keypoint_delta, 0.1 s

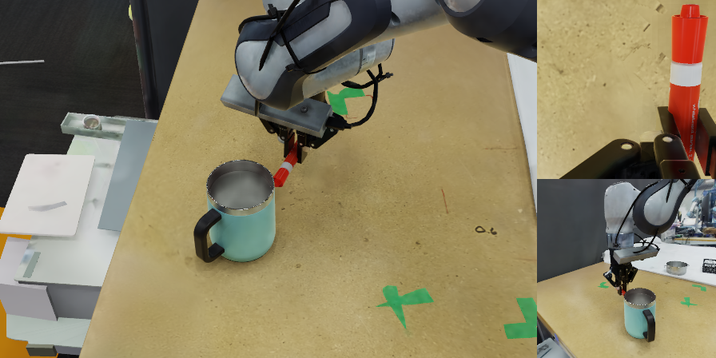R 36 801 797, 0 100 3, -90 -1 44, 16. Camera 860, 0 73 68, 100 0 0

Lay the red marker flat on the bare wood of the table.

R500496498485500500513501486
